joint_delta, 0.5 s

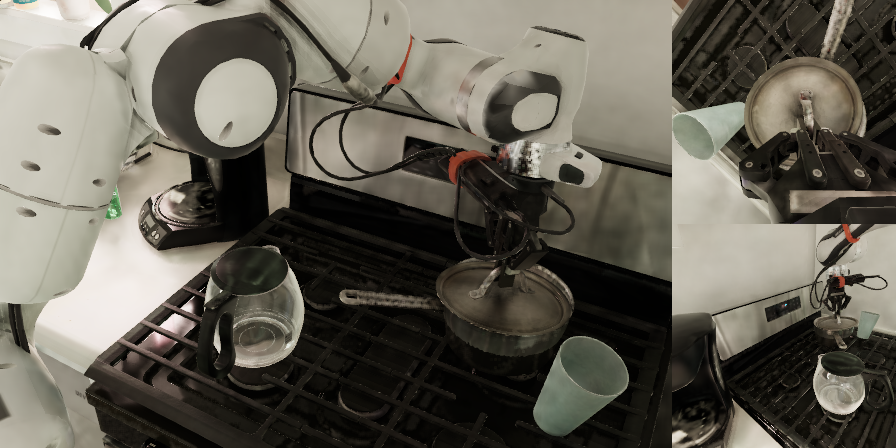R joints -21 31 -7 -88 1 111 16, 584 -308 173, -14 2 -99, 69 72 -9, 13. Camera -208 -478 778, 72 41 -55, 49 -87 0

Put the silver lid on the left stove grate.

R499505500510501496499487
